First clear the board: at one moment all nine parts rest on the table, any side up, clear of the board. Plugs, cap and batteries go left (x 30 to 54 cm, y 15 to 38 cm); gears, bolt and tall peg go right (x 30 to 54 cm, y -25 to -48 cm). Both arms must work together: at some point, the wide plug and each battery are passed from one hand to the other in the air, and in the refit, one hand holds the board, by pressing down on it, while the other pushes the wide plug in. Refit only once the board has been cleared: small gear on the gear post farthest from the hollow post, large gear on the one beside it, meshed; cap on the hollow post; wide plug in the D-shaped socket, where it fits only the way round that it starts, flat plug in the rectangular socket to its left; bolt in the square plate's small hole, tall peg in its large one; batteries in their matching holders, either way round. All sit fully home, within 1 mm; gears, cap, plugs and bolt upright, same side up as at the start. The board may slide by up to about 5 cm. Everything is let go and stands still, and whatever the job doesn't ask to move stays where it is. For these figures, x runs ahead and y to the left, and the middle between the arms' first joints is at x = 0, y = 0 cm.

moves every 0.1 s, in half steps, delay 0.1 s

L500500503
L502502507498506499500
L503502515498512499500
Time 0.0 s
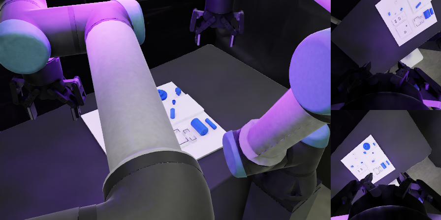C541 R540631477498600501600502495085 L445631397500600500600500498085

L504504527497520497500
L505508538497528495500
L506510549495538493500
L509514562495546493500
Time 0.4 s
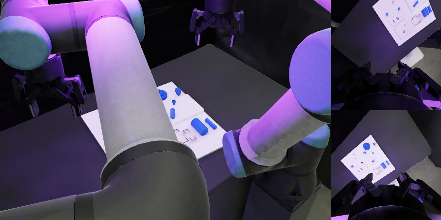C541 R540631477498600501600502495085 L445631400501600499599498489085

L511518571495554491500
L515522582493562489500
L517528592493568486500
L521534600493574486500
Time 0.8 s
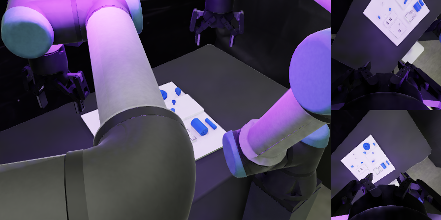C541 R540631477498600501600502495085 L447633409505600495594494467085

L523540607493580484500
L525548614494586482500
L529554619495590481500
L533562623495592478500
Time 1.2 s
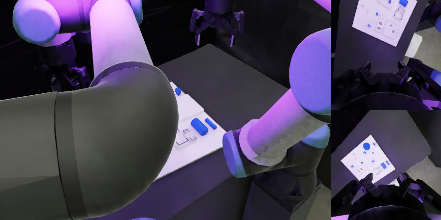C541 R540631477498600501600502495085 L449638422509599490577487438085

L538570624496594476500
L541578627498596475500
L545584625498598475500
L548592625497598472500
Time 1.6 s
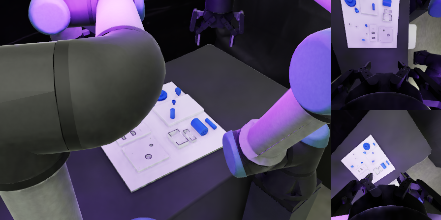C541 R540631477498600501600502495085 L453646437514598485546480413085

L552600623499598470500
L554606620500598469500
L556612614501596467500
L559616608501594467500
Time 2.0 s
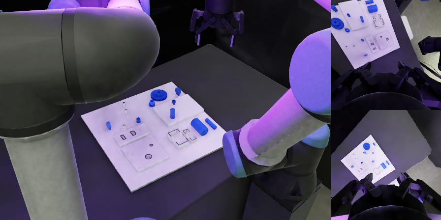C541 R540631477498600501600502495085 L459658452518596478505477403085

L561620602502592466500
L562622595502588466500
L560622588502584466500
L559620580502580466500
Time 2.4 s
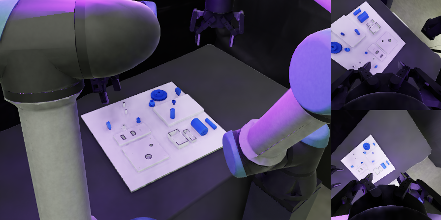C541 R540631477498600501600502495085 L467672464521593471465480408085

L558618571503576468500
L556614564503570468500
L554610555503564471500
L549602548503558471500
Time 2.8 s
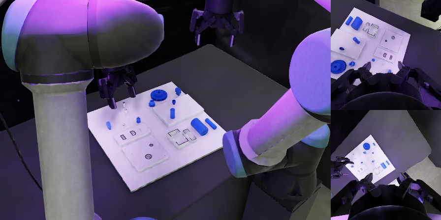C541 R540631477498600501600502495085 L473685473524591466437488424085

L545594540503552474500
L539582532502544478500
L534570525502538481500
L526556519501530486500
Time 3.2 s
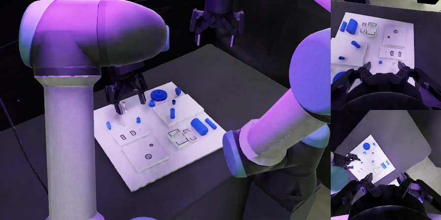C541 R540631477498600501600502495085 L478696478525589462421496439085

L520542514500522490500
L512528507501514493500
L507518504498508496500
L504512501
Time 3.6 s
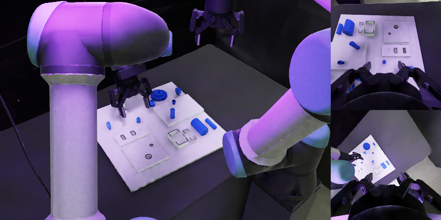C541 R540631477498600501600502495085 L480700479525588460416500446085

L503508500
L501506498
L503504497
L503504497
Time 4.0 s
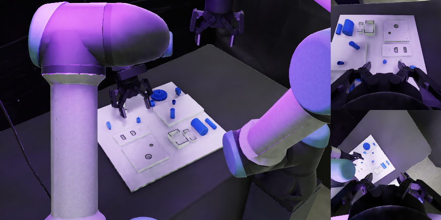C541 R540631477498600501600502495085 L480701479525588460416500446085

hold
hold
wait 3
L498500499500500500460
L498500499500500500460
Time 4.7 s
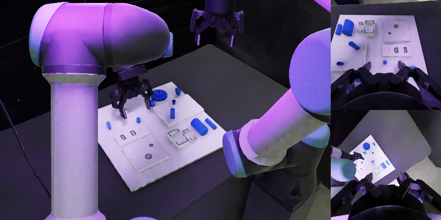C541 R540631477498600501600502495085 L481701479526588459416500446085

L498500499500500500460
hold
L500500500500500500460
L500500500500500500466
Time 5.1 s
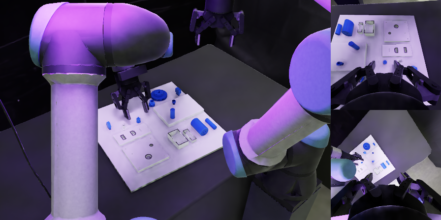C541 R540631477498600501600502495085 L481701479526588459416500446045

L500500500500500500481
L500500500500500500481
L500500500500500500488
hold
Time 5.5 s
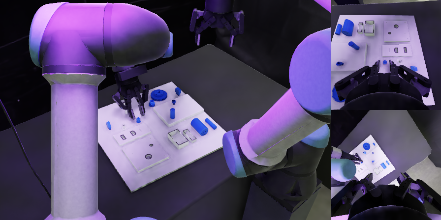C541 R540631477498600501600502495085 L481701479526588459416500446026

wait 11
L498504499
L501510496
L502514494
L502514494
L501512496
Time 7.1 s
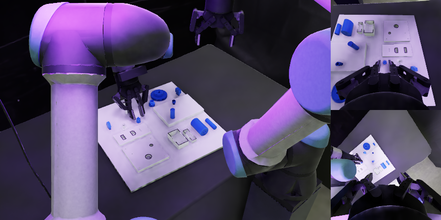C541 R540631477498600501600502495085 L481702479526588459416500446026

L501508498
L501506498
hold
hold
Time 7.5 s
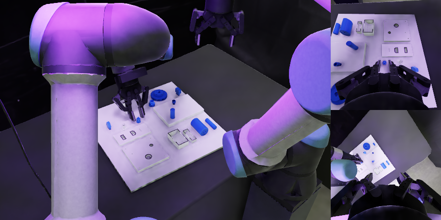C541 R540631477498600501600502495085 L481703478526588459416500446026

hold
hold
hold
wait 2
L500498500501500498474
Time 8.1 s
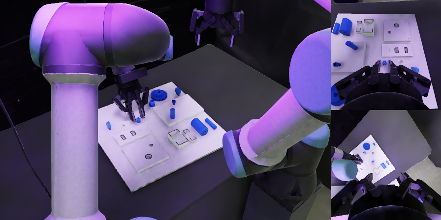C541 R540631477498600501600502495085 L481703478526588459416500446026

L500498500501500498474
L500498500501500498474
hold
L497498500500500500484
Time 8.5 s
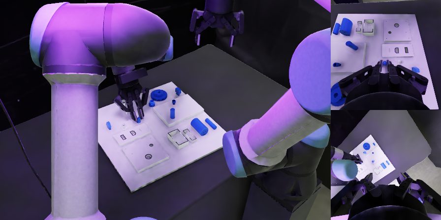C541 R540631477498600501600502495085 L481703478526588459416500446012

L497498500500500500488
L497498500500500500488
L497498500500500500488
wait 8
L502490501
L502482501
L502472501
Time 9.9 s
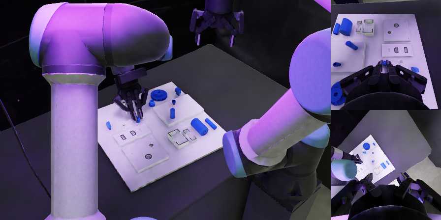C541 R540631477498600501600502495085 L481703478526587459416500446012

L502466501
L502464501
L501462498
L501462498
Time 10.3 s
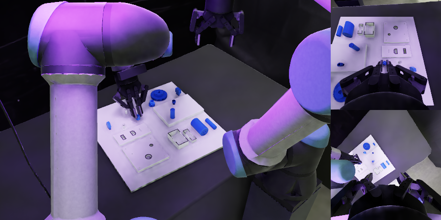C541 R540631477498600501600502495085 L481699478526587459416500446012

L501462498
L503462500
L502460501
L502460501
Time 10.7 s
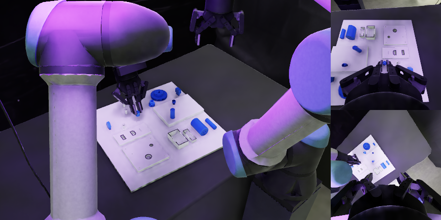C541 R540631477498600501600502495085 L481695478526587459416500446012

L502460501
L502460501
L503462500
L501470498
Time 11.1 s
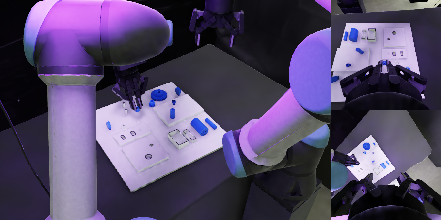C541 R540631477498600501600502495085 L481690478526587459416500446012

L501480498
L501488498
L502492501
L502496501
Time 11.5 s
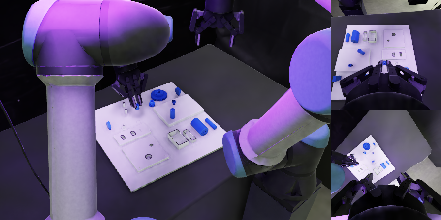C541 R540631477498600501600502495085 L481688478526587459416500446012

hold
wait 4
L466508488
L380528453
L277554399
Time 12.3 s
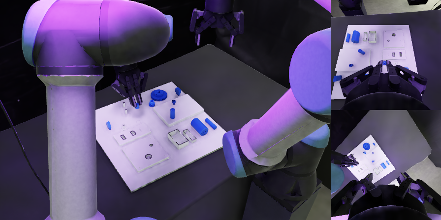C541 R540631477498600501600502495085 L479688478526588459416500446012

L293550402
L240566353
L304550380
L291554351
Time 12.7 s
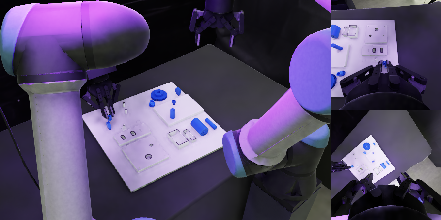C541 R540631477498600501600502495085 L451694465526588460416500446012

L322548361
L367536391
L413524423
L453514453
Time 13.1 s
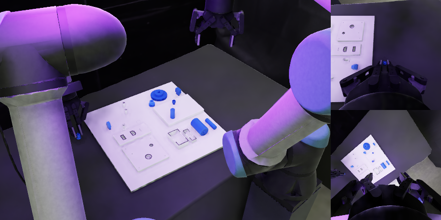C541 R540631477498600501600502495085 L432699451526588459416500446012

L478508474
L489506485
L496504492
L500502497
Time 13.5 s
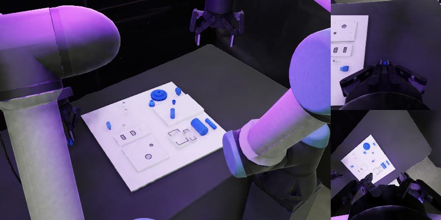C541 R540632477498600501600502495085 L429700448526588459416500446012

hold
L503500503
L503500503
L503500503
L503500503
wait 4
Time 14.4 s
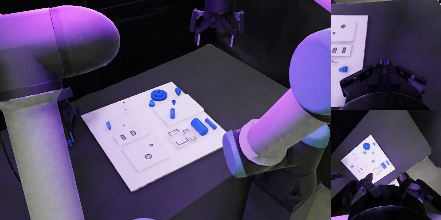C541 R540632477498600501600502495085 L429700447526587459416500446012

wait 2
L499510502
L499528502
L500538500
L498536499
L500528497
L501520496
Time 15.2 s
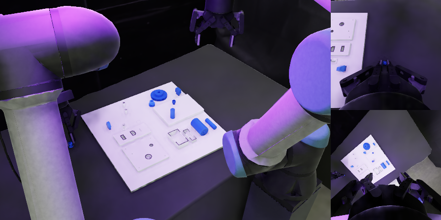C541 R540632477498600501600502495085 L429703448526588460416500446012

L501514496
L501510496
L501508496
L500504497
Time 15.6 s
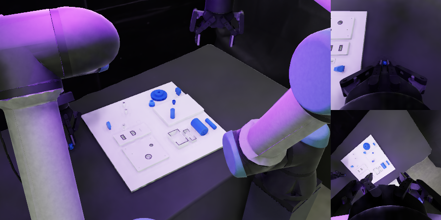C541 R540632477498600501600502495085 L429705448526588460416500446012

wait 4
L500500500
L500502500
L500504500
L500504500
L500504500
L500504500
L500504500500500500514
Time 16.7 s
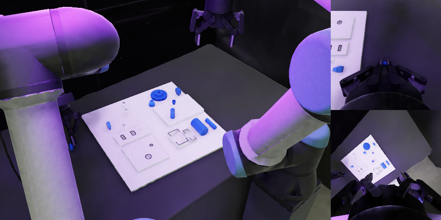C541 R540632477498600501600502495085 L429705448526588459416500446012

L500504500500500500514
L500504500500500500514
L500504500500500500514
L500504500500500500511
